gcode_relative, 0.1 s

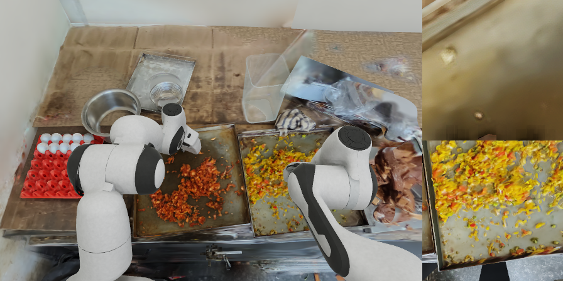R 330 -267 319, 1 1 -100, 0 -100 -1, 78. L 588 193 16, -2 2 -100, -37 -93 -1, 28. Camera 2 20 1164, 48 3 -88, 4 -100 -1

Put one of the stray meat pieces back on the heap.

T1 G91 G1 X0.0 Y0.0 Z0.0 A0.0 B0.0 C0.0 S78.0
T2 G91 G1 X0.5 Y0.1 Z-0.1 A-0.1 B-0.1 C-0.1 S30.2
